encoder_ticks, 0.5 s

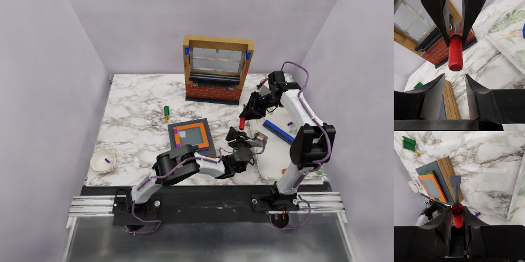R joints 2 102 88 -58 -34 21, 355 -183 167, 23 58 -78, -15 -78 -61, 22. L joints -74 128 76 50 -64 36, 295 -143 136, 98 -18 -1, -15 -77 -61, 38. Camera -167 47 949, 50 -1 -87, -2 -100 0
2074,3209,3049,1388,1657,2289,22,1203,3503,2912,2618,1320,2459,38

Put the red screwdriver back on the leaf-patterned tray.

2034,3212,3187,1186,1804,2209,0,1203,3504,2912,2618,1320,2459,39
